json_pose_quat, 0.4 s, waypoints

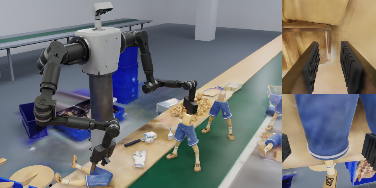R 349 -446 66, -30 -14 -94, 2 -99 14, 79. L 451 480 41, -12 7 -99, 83 -54 -14, 23. Camera 1326 -1485 1000, -52 78 -34, 83 56 0
{"right": {"position": [0.349, -0.446, 0.066], "rotation": [0.071, 0.985, -0.001, -0.154], "gripper": 0.079}, "left": {"position": [0.451, 0.480, 0.041], "rotation": [0.060, -0.875, -0.478, 0.036], "gripper": 0.023}}

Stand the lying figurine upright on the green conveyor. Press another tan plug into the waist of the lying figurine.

{"right": {"position": [0.341, -0.450, 0.045], "rotation": [0.071, 0.985, 0.001, -0.156], "gripper": 0.080}, "left": {"position": [0.449, 0.482, 0.026], "rotation": [0.062, -0.875, -0.478, 0.036]}}
